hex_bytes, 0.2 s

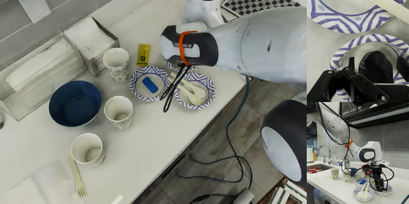R 112 720 547, -4 99 14, -100 -4 1, 67. Camera 759, 0 89 46, 100 0 0

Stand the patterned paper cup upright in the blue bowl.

8047FC7E6800800800357
